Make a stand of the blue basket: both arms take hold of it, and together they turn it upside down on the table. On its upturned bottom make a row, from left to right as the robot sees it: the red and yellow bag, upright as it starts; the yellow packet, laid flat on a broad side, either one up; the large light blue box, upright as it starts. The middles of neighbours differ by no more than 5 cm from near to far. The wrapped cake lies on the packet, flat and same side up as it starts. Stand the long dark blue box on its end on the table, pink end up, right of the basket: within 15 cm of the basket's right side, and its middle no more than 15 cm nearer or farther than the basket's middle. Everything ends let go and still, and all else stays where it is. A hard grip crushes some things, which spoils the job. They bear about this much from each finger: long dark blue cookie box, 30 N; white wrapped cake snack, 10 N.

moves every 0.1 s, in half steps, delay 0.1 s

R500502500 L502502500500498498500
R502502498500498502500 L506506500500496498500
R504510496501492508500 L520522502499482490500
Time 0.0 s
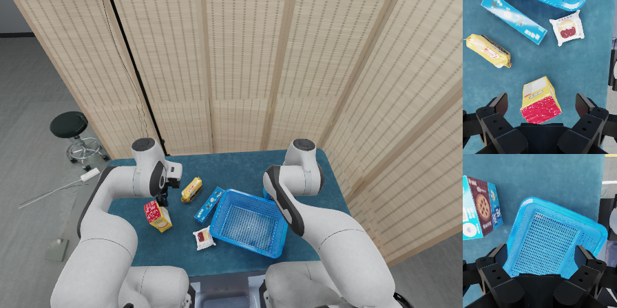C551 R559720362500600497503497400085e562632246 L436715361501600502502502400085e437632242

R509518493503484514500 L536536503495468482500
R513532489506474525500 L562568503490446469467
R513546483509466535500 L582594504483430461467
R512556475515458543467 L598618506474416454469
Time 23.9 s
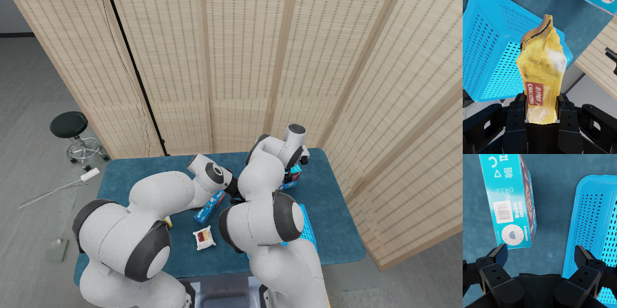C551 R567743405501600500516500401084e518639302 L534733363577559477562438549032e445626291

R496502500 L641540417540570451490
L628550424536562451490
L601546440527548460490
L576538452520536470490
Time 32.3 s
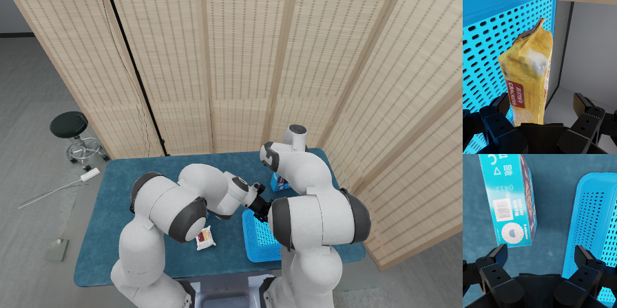C551 R567743404500600500517500401084e550627299 L559750348580541457547412504080e461636312

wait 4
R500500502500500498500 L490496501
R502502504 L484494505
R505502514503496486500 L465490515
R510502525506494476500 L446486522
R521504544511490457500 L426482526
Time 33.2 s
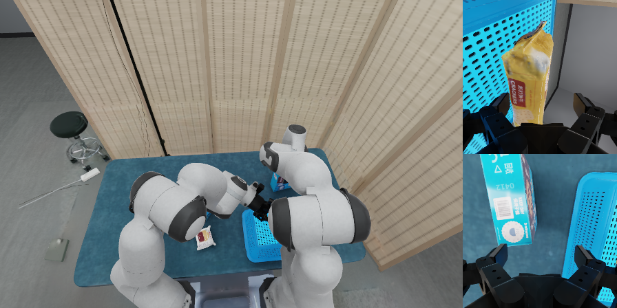C551 R566743405503600501519500402084e549627300 L558750351581540458546412505080e460636313

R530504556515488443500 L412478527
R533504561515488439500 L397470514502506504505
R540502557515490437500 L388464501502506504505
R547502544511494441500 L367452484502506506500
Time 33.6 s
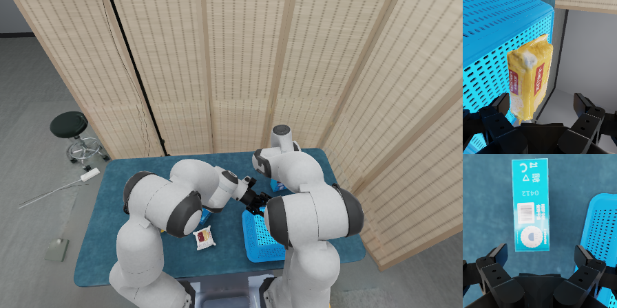C551 R566743413522597509526504404084e545629302 L547747358583539459545411506085e455634313

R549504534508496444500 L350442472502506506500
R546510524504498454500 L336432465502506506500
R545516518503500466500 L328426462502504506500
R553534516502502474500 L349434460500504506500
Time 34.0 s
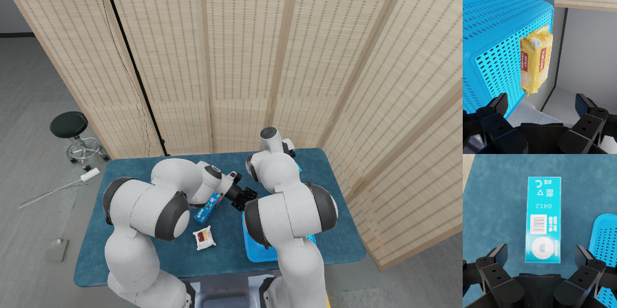C551 R568744417537592513529501404084e535632305 L528739359582539458544410504085e447630306

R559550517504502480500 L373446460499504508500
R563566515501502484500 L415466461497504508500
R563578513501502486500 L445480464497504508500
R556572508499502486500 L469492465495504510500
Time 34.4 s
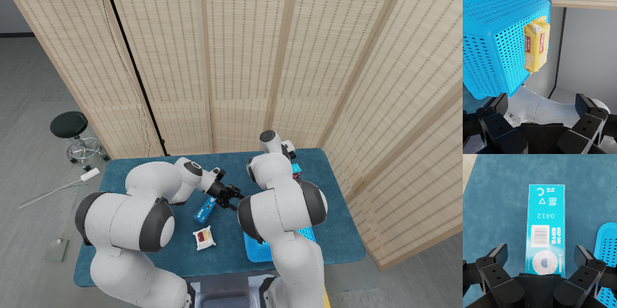C551 R574750419539591514529502404084e531635310 L513732358583539460543410503085e441627298

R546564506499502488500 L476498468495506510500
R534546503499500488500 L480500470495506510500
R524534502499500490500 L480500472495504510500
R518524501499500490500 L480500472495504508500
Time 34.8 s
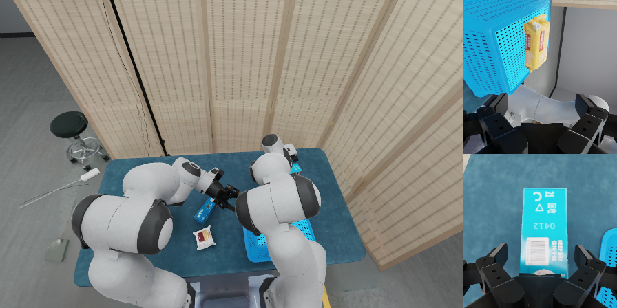C551 R577756420541590514528502404084e530638314 L513732357583539459544410503085e441626296

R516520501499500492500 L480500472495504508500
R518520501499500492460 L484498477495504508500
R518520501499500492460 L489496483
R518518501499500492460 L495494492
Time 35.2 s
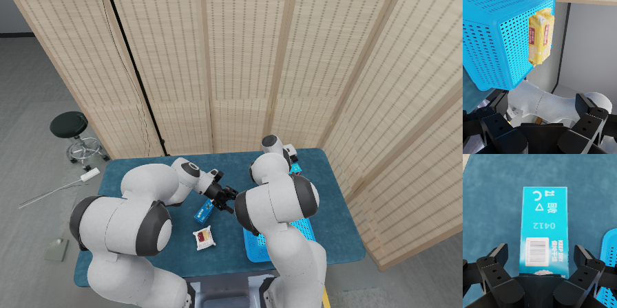C551 R577757419542590513528501404068e529639315 L511732354580541457547412504085e440626295

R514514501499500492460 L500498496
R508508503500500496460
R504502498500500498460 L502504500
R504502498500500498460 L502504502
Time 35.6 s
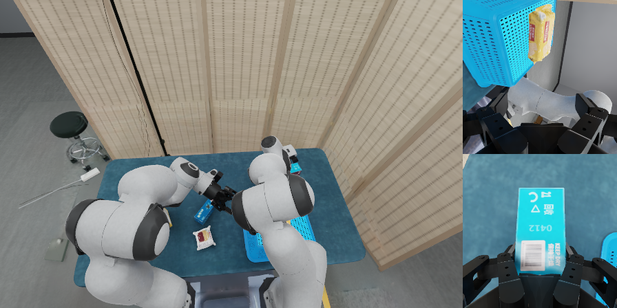C551 R579758420543589513528500404050e528640316 L511731353580541457547412504085e440625293

R504502498500500498460 L502504504
R504502498 L502504504
R504502498 L502504504
R504502498 L502504504
R504502498 L502504504
R504498498 L502504504
R504496498 L502504504
R504476496 L502504504
R504458496 L502504504
R505424484500510502490 L502504504
R502396472500516504490 L502504504
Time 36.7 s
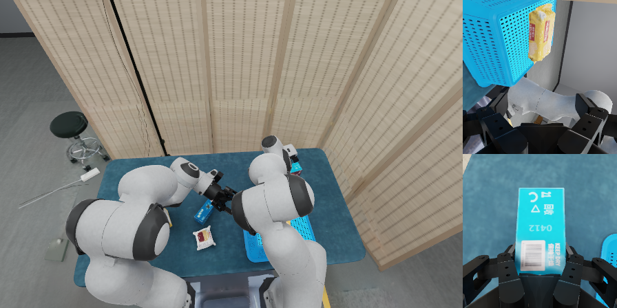C551 R580755420545588514528501404050e527639313 L511731353580541457547412504085e440626293

R501372440501538514490 L502502504
R495360411502556522490 L502500504
R496364373502582530490 L502498504
R498378347499598536490 L502498504
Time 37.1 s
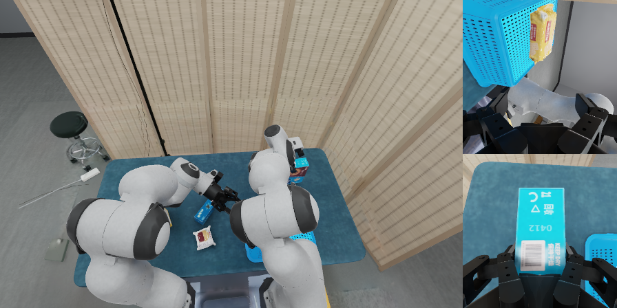C551 R583735414546588508509504401050e526635303 L510732353580541457548412504085e440626294

R503402332497610534490 L502498504
R511414328494616526490
R520432325489622511490
R520448321484624503490
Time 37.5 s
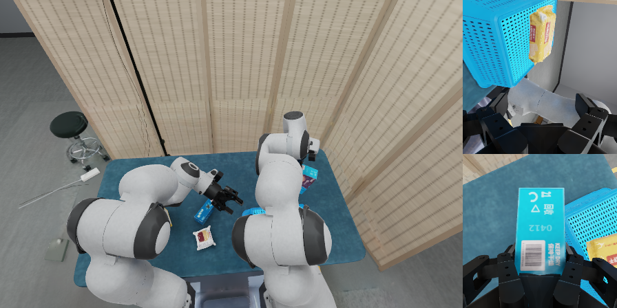C551 R583717390525596486450500414050e525633289 L511732354580541457548412504085e440626294

R520472319478622494490
R520490319475620490490
R525508333475610488490
R524516347475598488490
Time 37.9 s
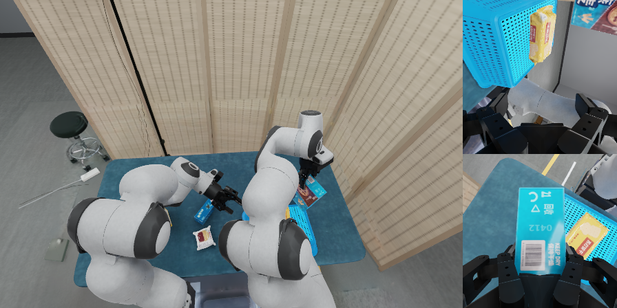C551 R585712368514593466410497456050e517637287 L511732354580541457548412504085e440626294

R520532379479576490490
R512542403481558492490
R503558432486538497490
R498570448488524499490
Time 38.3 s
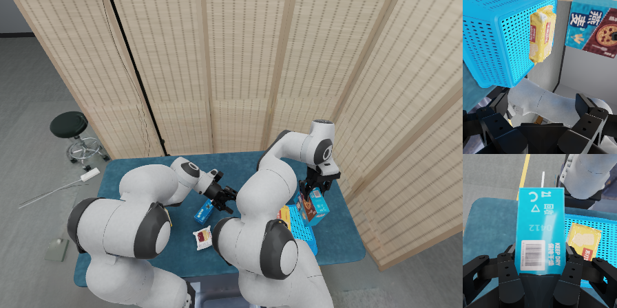C551 R588716356506590457401499485050e513640289 L511732354580541457548412504085e440626294

R499568462490514499490
R503564468492510499490
R502548470492510499490
R502536472492510499490
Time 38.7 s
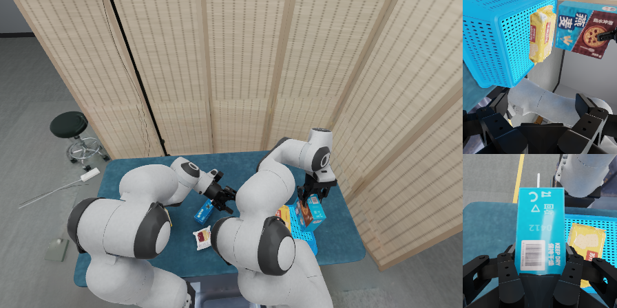C551 R587725354505590456401500487050e512641290 L511732354580541457548412504085e440626294

R502526472492510501490
R502522474494508502490
R502518476494508502490
R502516476494508502490
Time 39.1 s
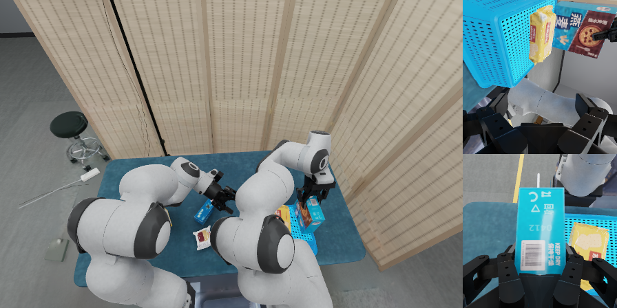C551 R587726354506590456401500488050e512641291 L511732354580541457548412504085e440626294

R502514474492508501490
R502514474492508501490
R502514474492508501490
R502512476494506502490
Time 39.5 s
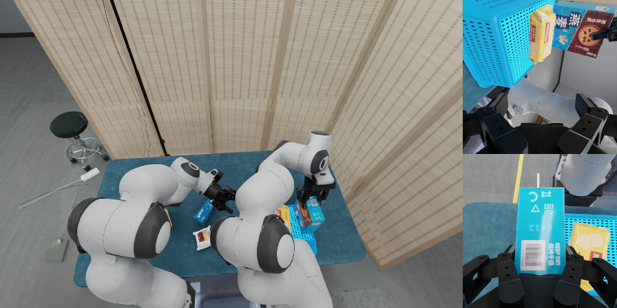C551 R588727353505589455401500489050e512641291 L511732354580541456547412504085e440626294

R501506484494504502490
R499502490
hold
hold
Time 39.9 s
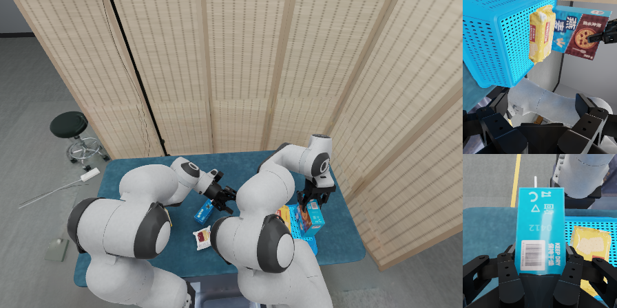C551 R588729351504589454400500491050e512641291 L511732354580541456547412504085e440626294

R500496500
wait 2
R500496502
R500496504
R498496504
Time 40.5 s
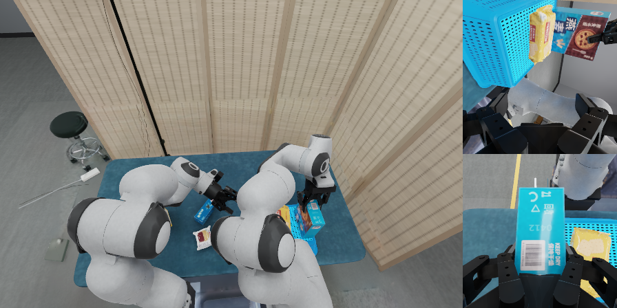C551 R588729350504588453400500491050e512641291 L511732354580541456547412504085e440626294

R498498504
hold
hold
hold
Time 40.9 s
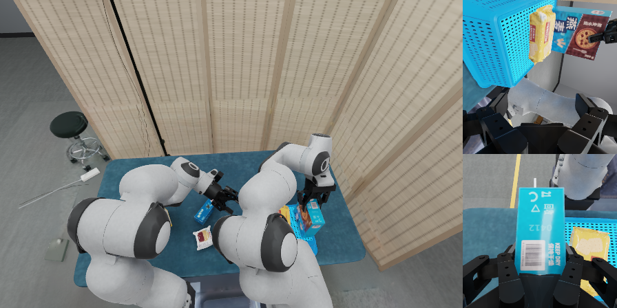C551 R588728351503588453400499491050e513640291 L511732354580541456547412504085e440626294

hold
R500502498 L496500500
R500504498 L492500499500498502500
R500512498 L468500501501496510500
R500518498 L446502504501494518500
R502520498 L401502506501488532500
R504518498 L369498508503482544500
R506516498502500500535 L341492508504474552500
